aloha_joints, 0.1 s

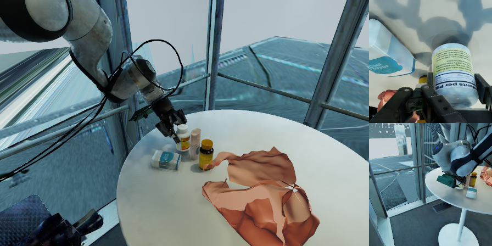R joints 22 48 -5 -89 -43 117 129, 663 66 60, 7 -66 -75, 99 13 -2, 56. Camera 162 -391 544, 64 56 -53, 67 -75 0
[0.384, 0.835, -0.079, -1.559, -0.743, 2.048, 2.244, 0.63]

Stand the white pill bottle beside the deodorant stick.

[0.377, 0.835, -0.070, -1.553, -0.727, 2.058, 2.248, 0.18]
